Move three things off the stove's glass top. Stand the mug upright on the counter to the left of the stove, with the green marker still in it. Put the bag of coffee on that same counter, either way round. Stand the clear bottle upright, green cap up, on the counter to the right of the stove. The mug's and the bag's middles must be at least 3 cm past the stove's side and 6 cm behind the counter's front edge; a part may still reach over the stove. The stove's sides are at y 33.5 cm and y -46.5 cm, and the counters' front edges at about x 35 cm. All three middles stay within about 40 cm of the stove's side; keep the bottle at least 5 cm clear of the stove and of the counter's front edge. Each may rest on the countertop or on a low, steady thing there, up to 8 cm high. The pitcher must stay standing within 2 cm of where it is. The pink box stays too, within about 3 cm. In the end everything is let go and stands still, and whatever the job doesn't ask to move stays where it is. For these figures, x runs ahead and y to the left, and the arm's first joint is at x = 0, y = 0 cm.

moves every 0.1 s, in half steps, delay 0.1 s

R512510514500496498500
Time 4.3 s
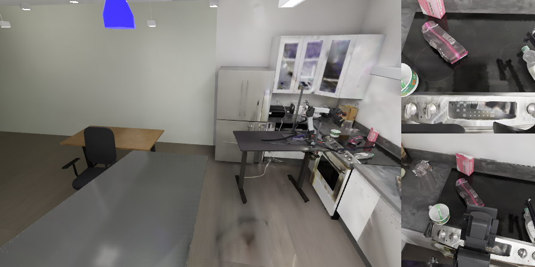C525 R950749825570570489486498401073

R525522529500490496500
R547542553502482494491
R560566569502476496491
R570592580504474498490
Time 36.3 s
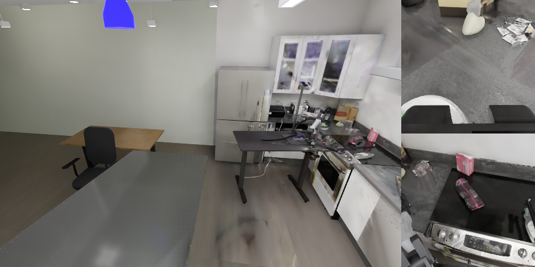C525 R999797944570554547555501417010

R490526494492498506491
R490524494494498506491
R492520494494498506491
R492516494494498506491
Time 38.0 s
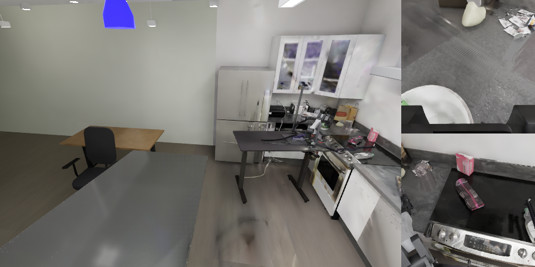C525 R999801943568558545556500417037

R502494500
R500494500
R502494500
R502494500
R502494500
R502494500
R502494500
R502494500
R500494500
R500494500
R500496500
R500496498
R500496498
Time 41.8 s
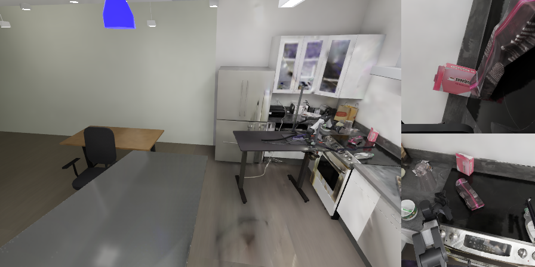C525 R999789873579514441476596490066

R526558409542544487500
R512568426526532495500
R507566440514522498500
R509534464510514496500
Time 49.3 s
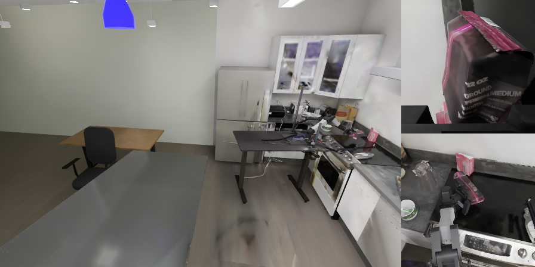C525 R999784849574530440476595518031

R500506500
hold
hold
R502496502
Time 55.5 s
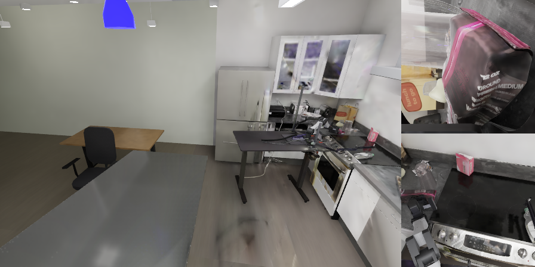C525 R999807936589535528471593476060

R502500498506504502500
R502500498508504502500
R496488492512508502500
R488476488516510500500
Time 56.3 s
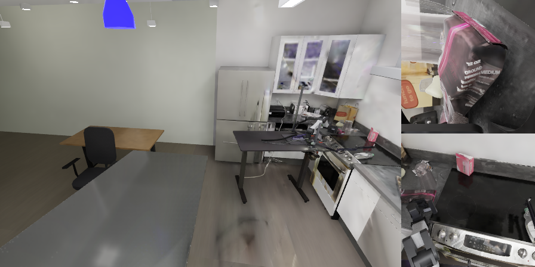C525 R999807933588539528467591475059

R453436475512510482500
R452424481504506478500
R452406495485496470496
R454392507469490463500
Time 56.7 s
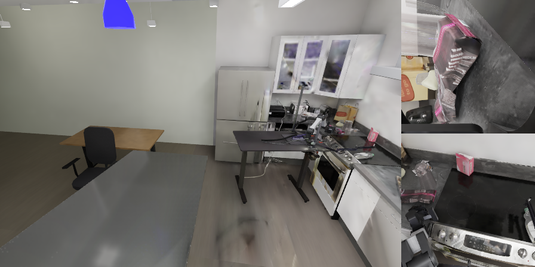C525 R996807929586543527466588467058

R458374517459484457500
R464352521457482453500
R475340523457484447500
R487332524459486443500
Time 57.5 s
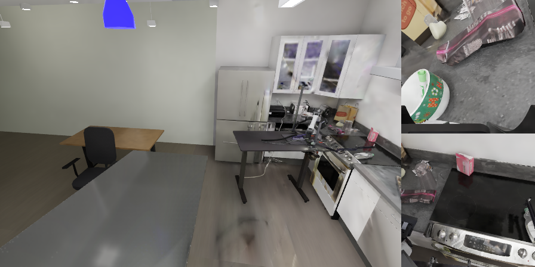C525 R969800936582549531504549413053

R538394577469498447500
R544406589471500447500
R544442583471502455500
R542472575471506461500
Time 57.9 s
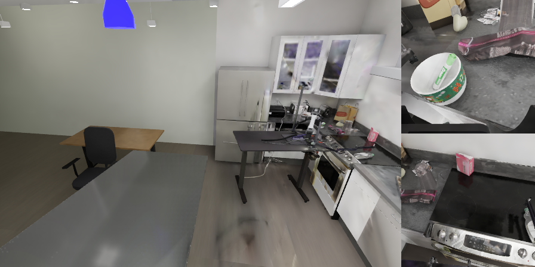C525 R964795948584545531525519405053

R551482559483510468500
R561478547497514472500
R569472540513518476500
R575466542522520478500
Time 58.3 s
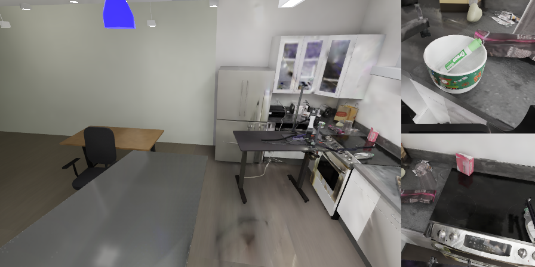C525 R962804956584547526533493406053

R577466546530520479500
R577468546532520481500
R575472546532522481500
R575472546534522481500
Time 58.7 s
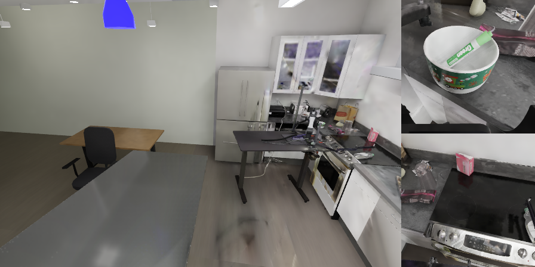C525 R965811959584549524534488407053

R569458538536520481500
R565446527536520479500
R561434527538520479500
R563428531541520477500
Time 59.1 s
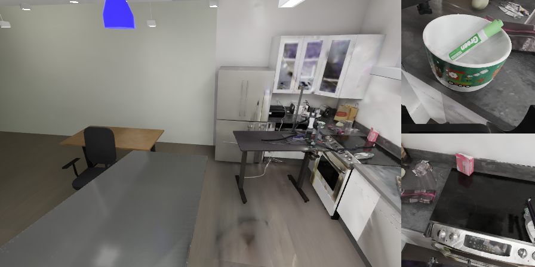C525 R966815960583551522534486407053

R563428531541520477500
R563428529541520477500
R555434529540518479500
R549442525536516481500
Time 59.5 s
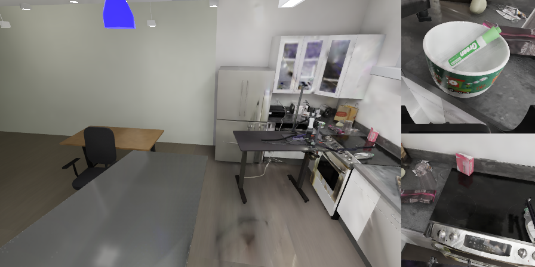C525 R968812961585548521531487406053

R542452523532510483500
R530460523526506487500
R515468524522502488500
R507474524516498490500
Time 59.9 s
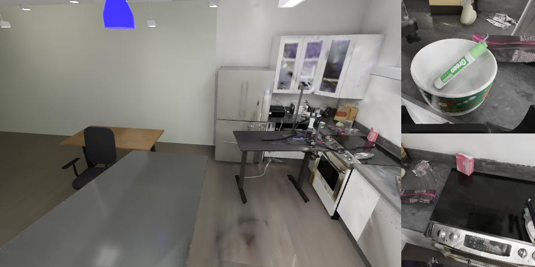C525 R973808962589542519524495403053

R504480522512498492500
R500486516508498496500
R498494510
R496498506
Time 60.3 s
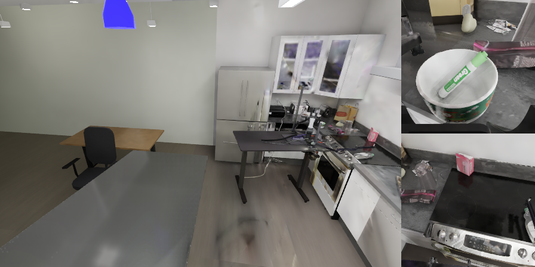C525 R974806964590538521524499403053

R498498506
R498498504
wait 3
R510508500500490506500
R518516498498480510500
R524516501496474512500
R532514493494472510500
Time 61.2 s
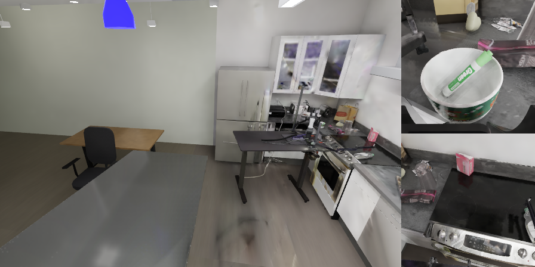C525 R975807965587541528529502404053

R536512489492470506500
R534512487492468506500
R530510489492468504500
R526510489492470502500
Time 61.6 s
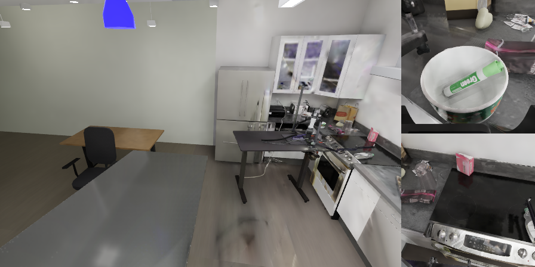C525 R980808965581543539541504409053

R520510488490474500500
R518510488490476500500
R518510486492476500500
R516510486492480500500
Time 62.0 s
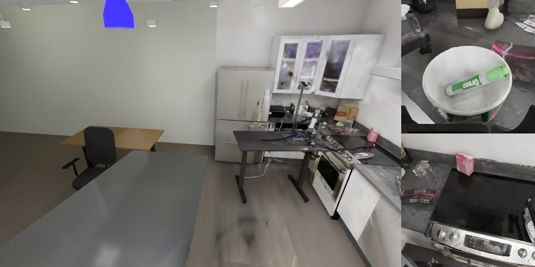C525 R982808965577544546550503413053

R516508486494484500500
R514508486494484498500
R510508488494488498500
R508508488494492498500
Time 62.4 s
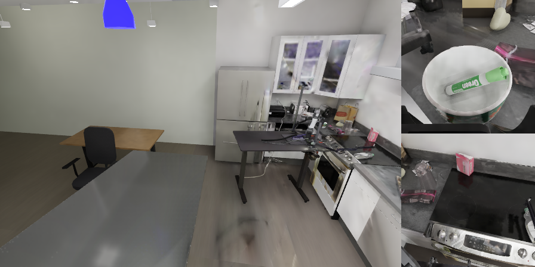C525 R984808964574545551555503417053

R506508488494494498500
R506508488494496498500
R506508488494496498500
R504510488494496500500
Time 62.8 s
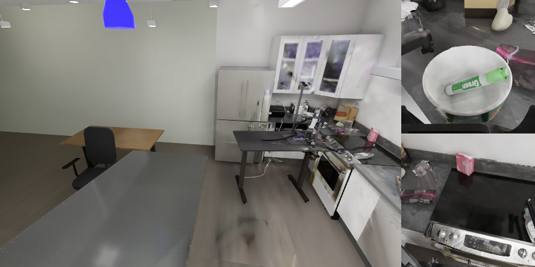C525 R984808964573544552557502418053

R502510490
R502510490
R500510492
R498510492
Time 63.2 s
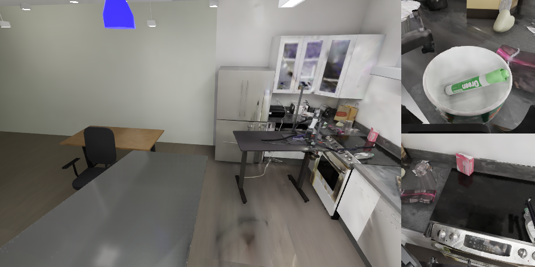C525 R985807964572544553559501419053

R498510494
R498510494
R498510494
R498510494
R498508494
R498508496
R496506496
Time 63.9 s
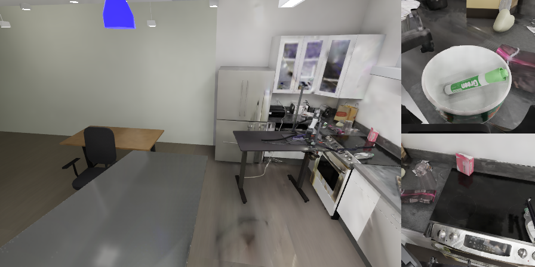C525 R985808963572545553559501419053

R496506498
R496506498
R496502500
hold
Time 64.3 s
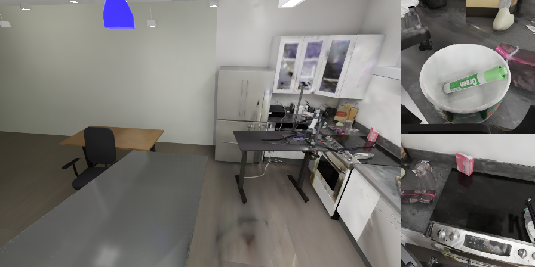C525 R985808963572545553559501419053

hold
hold
hold
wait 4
R498498504
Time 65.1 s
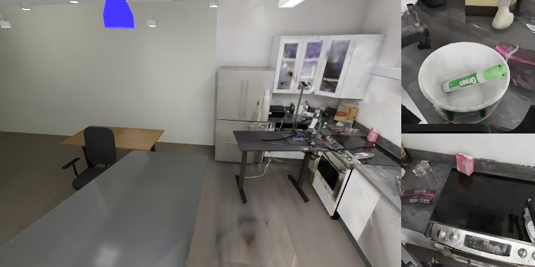C525 R985809962572546552558501419053

R482492492502500496500
R466484479504500492500
R461456465504500486495
R465408469508502482495
R477370465506504478489
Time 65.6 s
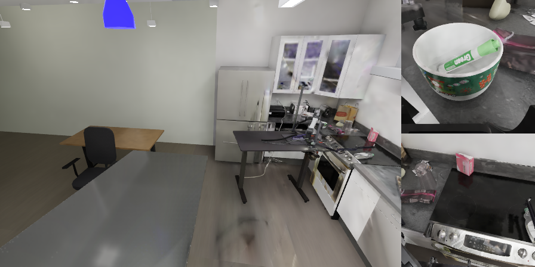C525 R978814954572548549557498418045

R491332468509506472500
R507294466513510466489
R517272464513512462500
R519284442507516462490
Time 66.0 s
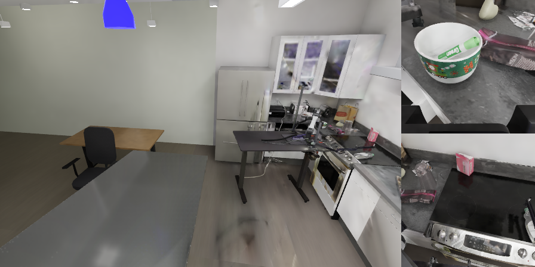C525 R974804945576548545554492416035

R520316416497518468500
R517366380485524476492
R523404350474530481500
R528432329466536487494
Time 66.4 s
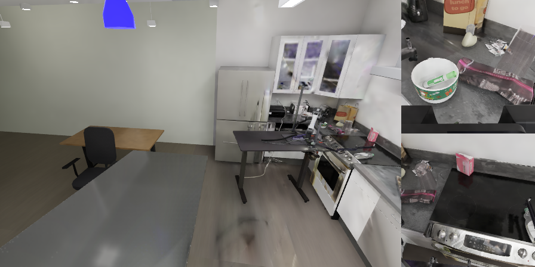C525 R975781934585538537546484413025

R528442323462538489500
R526440325460538489494
R522438328460536487500
R520436328462534487494
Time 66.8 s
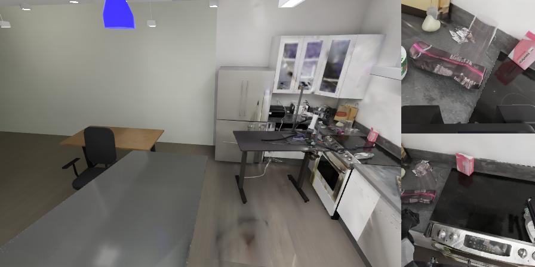C525 R980779904590542509526462411017

R520438328462534489500
R518440328462534491495
R518444330462536493500
R514450332462534495500
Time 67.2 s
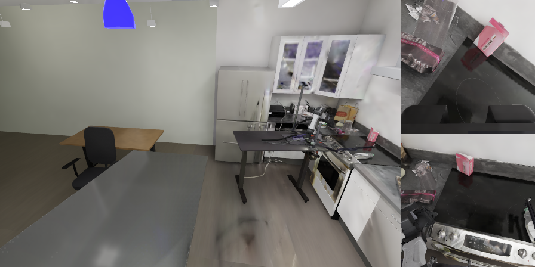C525 R983777877590541484510444418012

R512456336462534499500
R509460344466532501500
R511460352468532501500
R509470358470530503500
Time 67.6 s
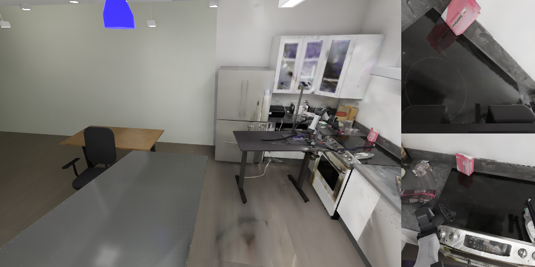C525 R984777854584539463500431428012

R507480362470530507500
R509494364470530511500
R511506364470532513500
R517506366472532513500
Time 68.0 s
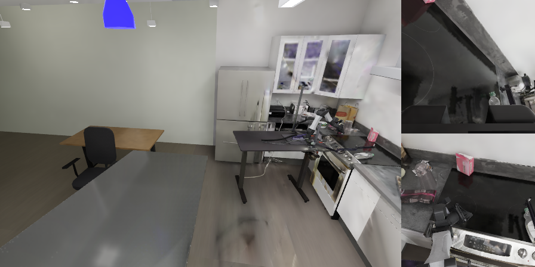C525 R983780829570539440495419442012

R525494371472532509500
R531484371474532507500
R531482371474532507500
R529486369472532507500
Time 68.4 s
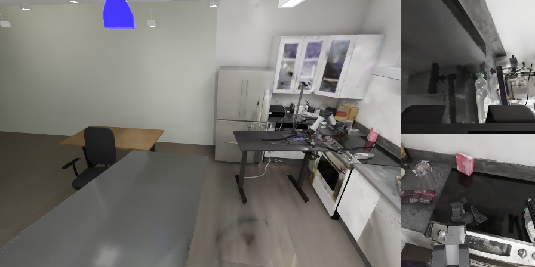C525 R984786807553537424497411454012

R525490367472532509500
R519494374474530507500
R515494378476528507500
R510490400480522502500
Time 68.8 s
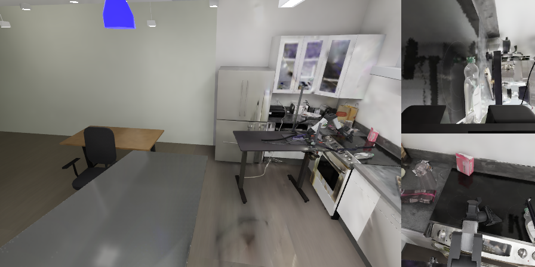C525 R984791789537533413502406465012

R508490418484518498500
R501492436490514496500
R499496444492514494500
R495500444494512494500
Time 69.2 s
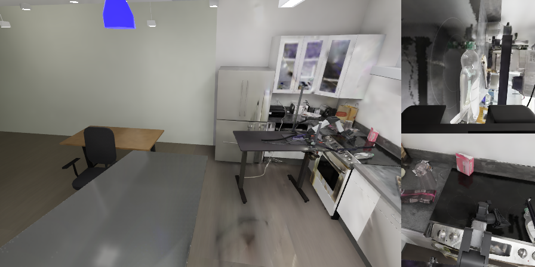C525 R980796776525531408507405470012

R493506442496512494500
R491508442496512494500
R493508444496512492500
R505494460496508490500
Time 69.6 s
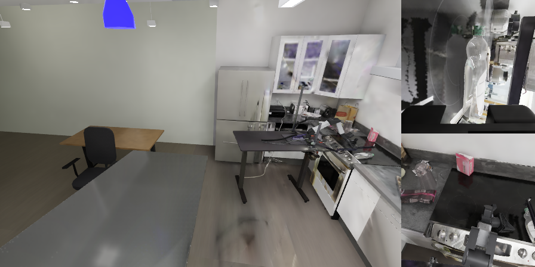C525 R975801769517532407510405470012

R517480476496504486500
R526470487494500484500
R528468491494500484500
R528470491494500484500
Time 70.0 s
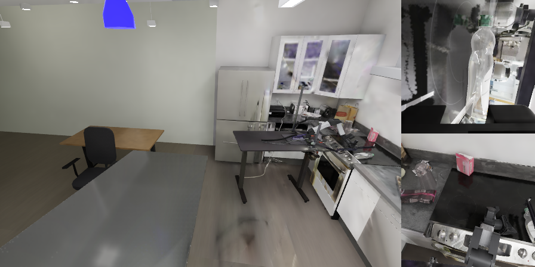C525 R973803766514532406511406469012

R528470491494500484500
R524474491496500484500
R514484494496500490500
R504494496
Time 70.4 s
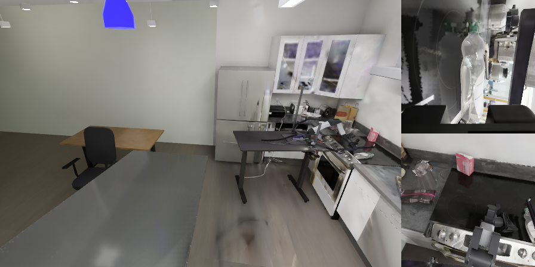C525 R977800765516529406505404471012

hold
hold
hold
R496502498
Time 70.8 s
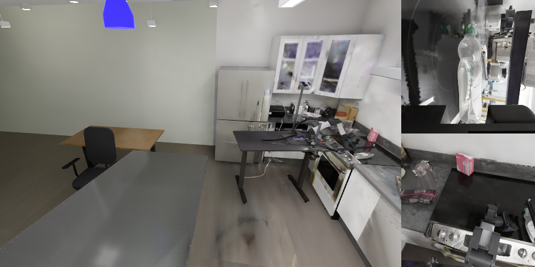C525 R977799765516529406504404472012

R496502500
hold
R498502500
R498502500
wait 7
R506494490500502494494
R514484482498506488494
R517484470498510486500
R517486464498512484506
R503500464500514488506
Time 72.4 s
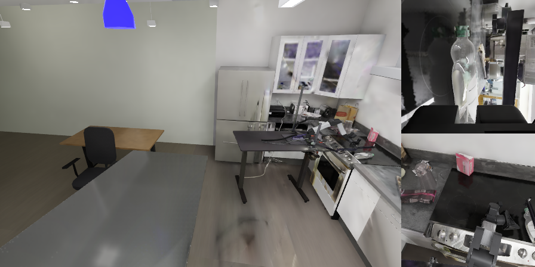C525 R980796761515526405496404473001

R489514466502516494505
R477526467504516500500
R471532469506518502500
R465536473506518506500
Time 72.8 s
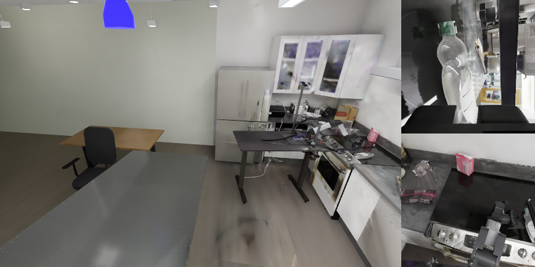C525 R977798754508526404491404474002

R460538477506516508500
R458534483506514508500
R460528485506514506500
R472520477508506506500
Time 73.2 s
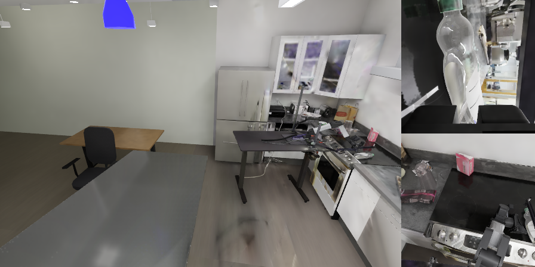C525 R972802751500527404492404473002

R485516468510498506500
R497514460510490506500
R507514454512484506500
R515512454512478506500
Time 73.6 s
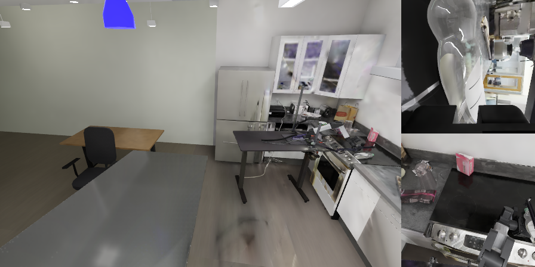C525 R968804744497530405494405470002

R521510456512476504500
R525508469508478502500
R525506475508480500500
R526504481506480500500
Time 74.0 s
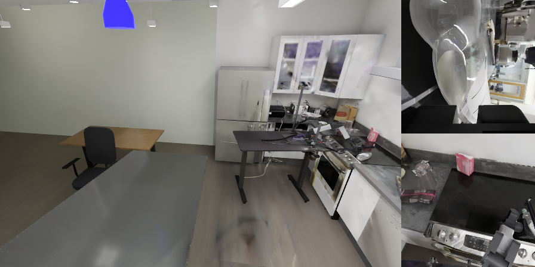C525 R967805739501534406499406466002

R524504481506482498500
R522502482504484498500
R520502482502486498500
R520500482502486498500
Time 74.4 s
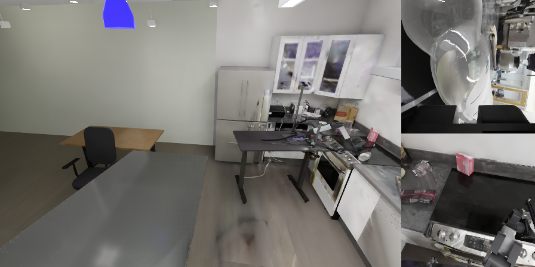C525 R968805736505536407502407464002

R520500480502484498500
R518502484502486498500
R518502488502488498500
R516504496502490498500
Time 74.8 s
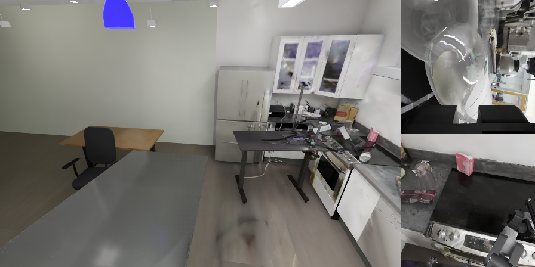C525 R968805733508536407503407464002

R518504500502492496500
R516504500502492496500
R516504500502492496500
R514504500502494498500
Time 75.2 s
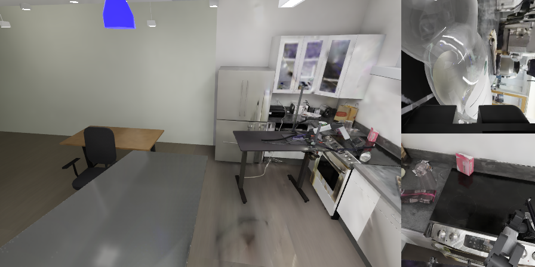C525 R969805733510537407503407463002

R510502500
R506502500
R504500500
R504496500
